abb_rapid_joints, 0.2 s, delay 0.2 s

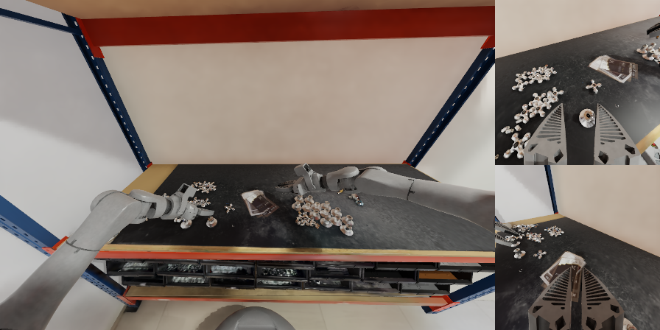R joints 6 -69 -76 -101 64 -18 18, 648 -126 152, 53 63 -57, 76 -64 0, 22. L joints 59 44 -9 -128 -34 71 -19, 535 262 100, 59 -30 -75, -47 -88 -2, 77. Base. Camera 59 26 665, 85 3 -53, 2 -100 -2
T_ROB_R: MoveAbsJ [5.8,-69.4,-75.6,-101.4,64.2,-18.5,17.6], vmax, fine, tool0;
T_ROB_R: g_MoveTo 21.6;
T_ROB_L: MoveAbsJ [59.0,44.2,-8.8,-128.0,-33.7,71.2,-18.8], vmax, fine, tool0;
T_ROB_L: g_MoveTo 76.7;
Set_base [0.0,0.0,0.0];

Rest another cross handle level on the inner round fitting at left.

T_ROB_R: g_MoveTo 22.9;
T_ROB_L: MoveAbsJ [49.3,30.8,5.0,-127.1,-55.6,76.8,23.2], vmax, fine, tool0;
T_ROB_L: g_MoveTo 82.4;
